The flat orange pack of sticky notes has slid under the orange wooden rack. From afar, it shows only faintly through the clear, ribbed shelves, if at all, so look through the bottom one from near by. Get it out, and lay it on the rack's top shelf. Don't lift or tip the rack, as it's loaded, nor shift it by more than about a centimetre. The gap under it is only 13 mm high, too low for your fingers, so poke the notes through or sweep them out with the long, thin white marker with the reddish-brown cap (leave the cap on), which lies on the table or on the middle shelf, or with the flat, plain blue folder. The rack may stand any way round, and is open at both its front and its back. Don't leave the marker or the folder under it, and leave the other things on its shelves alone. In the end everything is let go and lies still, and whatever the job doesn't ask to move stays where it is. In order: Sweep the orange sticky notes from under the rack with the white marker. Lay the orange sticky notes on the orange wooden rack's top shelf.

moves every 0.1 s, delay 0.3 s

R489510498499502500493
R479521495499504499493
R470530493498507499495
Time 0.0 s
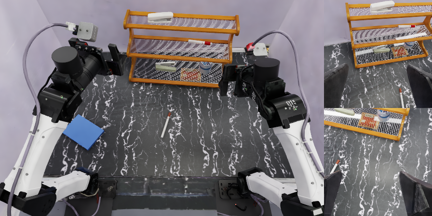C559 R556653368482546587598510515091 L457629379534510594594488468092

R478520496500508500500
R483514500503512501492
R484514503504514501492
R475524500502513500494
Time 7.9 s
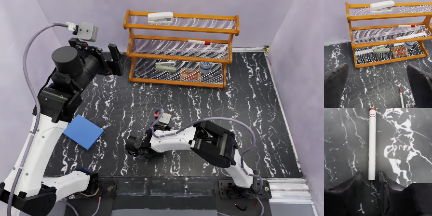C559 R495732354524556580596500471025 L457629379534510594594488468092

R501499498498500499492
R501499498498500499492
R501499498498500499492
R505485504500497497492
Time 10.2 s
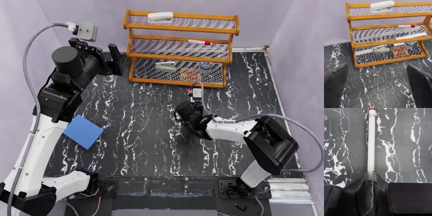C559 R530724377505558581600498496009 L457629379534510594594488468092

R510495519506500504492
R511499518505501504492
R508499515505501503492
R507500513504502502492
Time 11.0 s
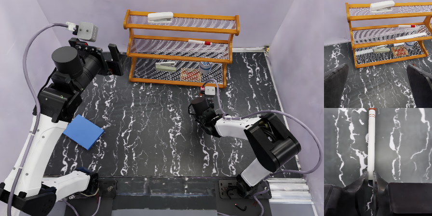C559 R541730382505560580600500494009 L457629379534510594594488468092

R506503507503503500492
R507505505502503499492
R509506504501503499492
R509505503500503499492
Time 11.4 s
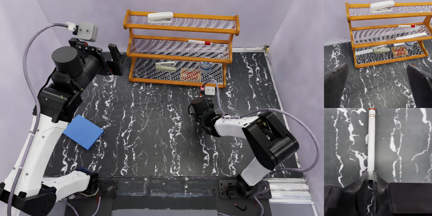C559 R541731382505560580600501493009 L457629379534510594594488468092

R509505502500503499492
R509505501
R508505501
R508505501
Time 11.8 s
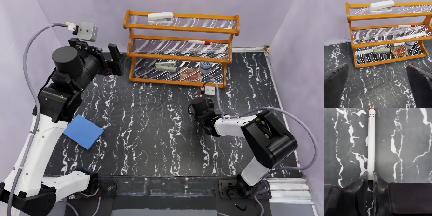C559 R541731383505559580600501493009 L457629379534510594594488468092

R508505501
R508504500
R507504499
R506504498
R504503498
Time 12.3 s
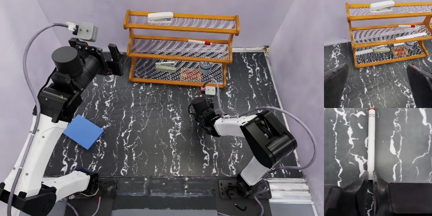C559 R541731384505559581600502492009 L457629379534510594594488468092

R503503498
R501502498
R500502498
R500501498
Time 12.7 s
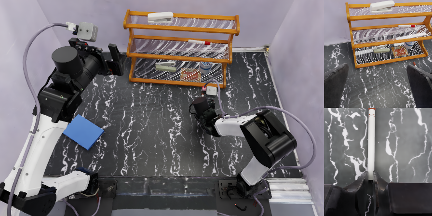C559 R543732384507558581600501490009 L457629379534510594594488468092

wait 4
R498501504499497499492
R496501510499495499492
R496501521499495499492
R496500531498494500492
R497501538498495500492
R498502539498495500492
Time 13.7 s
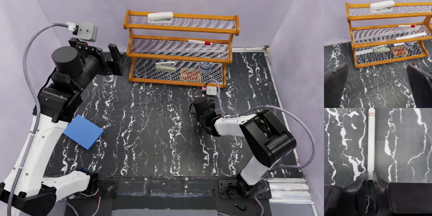C559 R543732385508559580600500491009 L457629379534510594594488468092

R499502540498496499492
R499503539498496499492
R500503538498497499492
R501503535
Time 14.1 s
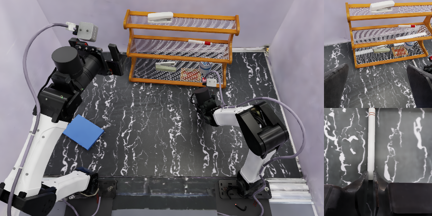C559 R544732394507560580600500491009 L457629379534510594594488468092

R500503525
R500503521499498499492
R499503518
R498502519
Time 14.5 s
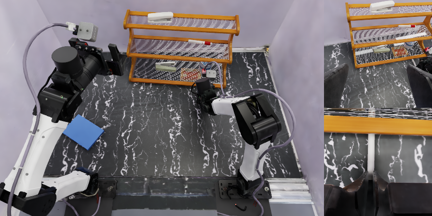C559 R545733407507561579600500491009 L457629379534510594594488468092

R499502515500498500492
R499502513
R499502512501498500492
R499502514
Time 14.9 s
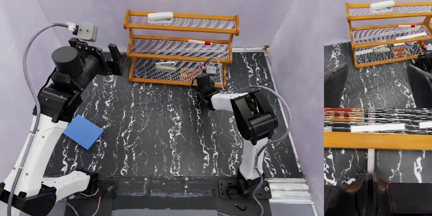C559 R545733411508562578600500490009 L457629379534510594594488468092

R499501513
R499501513502499500492
R499500514
R498500512
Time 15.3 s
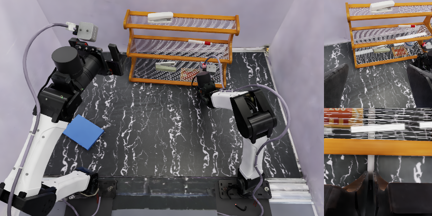C559 R546733414508562578599500490009 L457629379534510594594488468092

R498500511
R498500508
R498500508
R498500508
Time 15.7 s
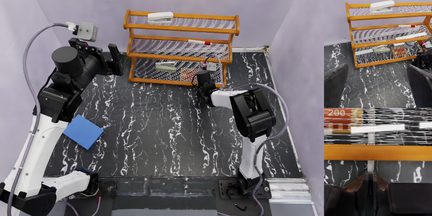C559 R546733415508561578599500490009 L457629379534510594594488468092

R498500508
R498500508
R498500508
R496501506500498500492
R493502505497497500492
R488500508498493500492
R483497510500488501492
R479497509501484501492
R474498508501481501492
R470498507501479502492
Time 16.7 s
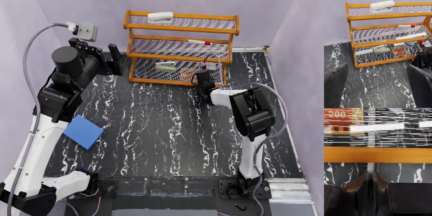C559 R546733416508562578599499490009 L457629379534510594594488468092

R468498506501478502492
R465498505501477503492
R464498504501477504492
R463498503501477504492
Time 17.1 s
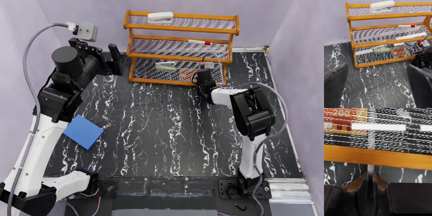C559 R544733417502563577600497500009 L457629379534510594594488468092

R463498503501476504492
R463499502501476503492
R463499501501476503492
R464499500501477503492
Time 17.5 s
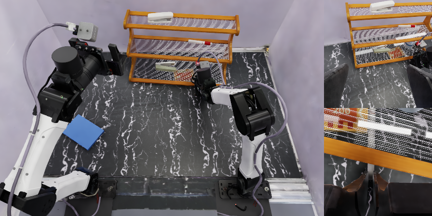C559 R540733417491564576599498514009 L457629379534510594594488468092

R464499499501477503492
R464499499501476503492
R463500498501476503492
R464500498500476503492
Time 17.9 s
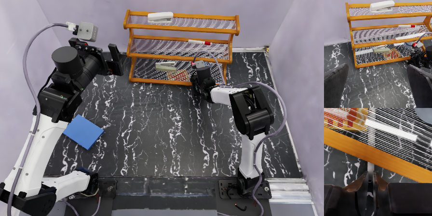C559 R535733417479565573596499529009 L457629379534510594594488468092

R465500497500477503492
R466500496500477502492
R467501495500477502492
R468501494500477502492
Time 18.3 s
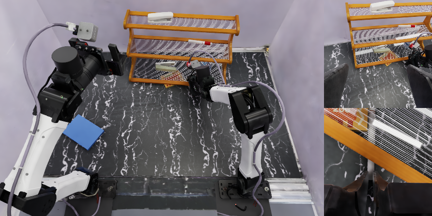C559 R530733417467565569590500543009 L457629379534510594594488468092

R468501493500477502492
R469501493500477502492
R469501492500477502492
R470501492500477502492
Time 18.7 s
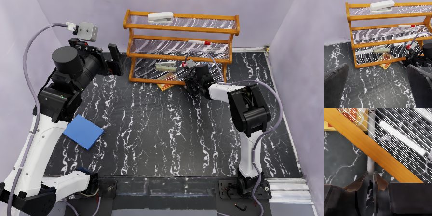C559 R526733417458565564584500554009 L457629379534510594594488468092

R471501492499477502492
R471501492499478502492
R472501491500478501492
R473501490500478501492
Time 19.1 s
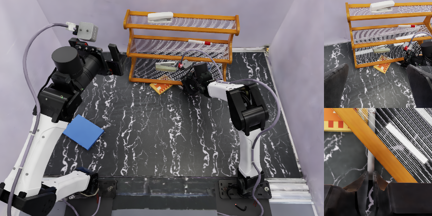C559 R521733417448565555573501568009 L457629379534510594594488468092

R473501489500478501492
R472501488500478502492
R472501487500478502492
R473501486500477502492
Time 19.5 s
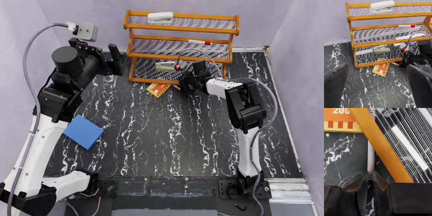C559 R517733416441566546563502578009 L457629379534510594594488468092

R472501485500477502492
R472501484500477502492
R473501483500477502492
R473501482500477502492
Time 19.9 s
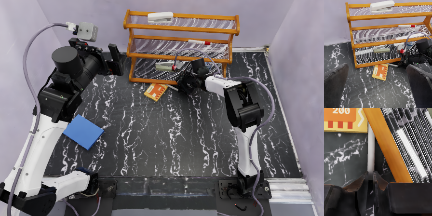C559 R514733415435566538552502585009 L457629379534510594594488468092

R473500481500478502492
R473500481500479503492
R474500481500480503492
R475499483500481503492
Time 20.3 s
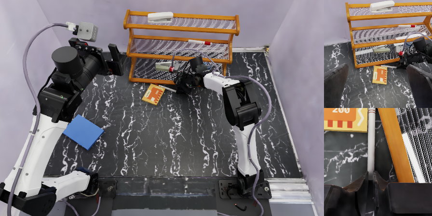C559 R512733414431567527539503592009 L457629379534510594594488468092

R476499484500482503492
R477498486501483503492
R478498487501485504492
R479497491502488504492
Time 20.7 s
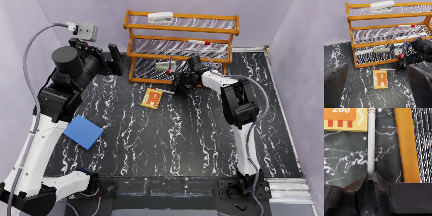C559 R509733411428567516525503597009 L457629379534510594594488468092

R479496494502491504492
R480496495502492504492
R480496496502493504492
R480497496502493504492
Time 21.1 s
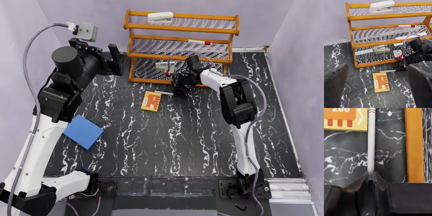C559 R508733409427567511517503598009 L457629379534510594594488468092

R481496496502493504492
R481496496502494504492
R481496496502494504492
R483497497502494504492
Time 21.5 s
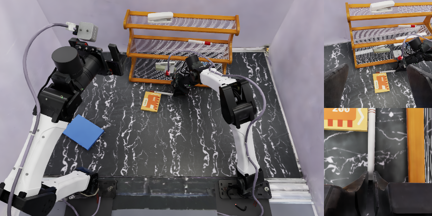C559 R507733409427567510516504599009 L457629379534510594594488468092

R485497499502495504492
R489497500502496503492
R493497501502498502492
R496497502
